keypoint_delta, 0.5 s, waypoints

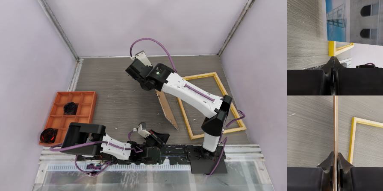R 28 586 432, 4 63 77, 89 -37 25, 5. L 103 770 196, 56 32 76, 39 -91 10, 0. Camera 859, -2 87 50, 100 2 0

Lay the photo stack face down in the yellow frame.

R518467502491495504483501501 L500500500
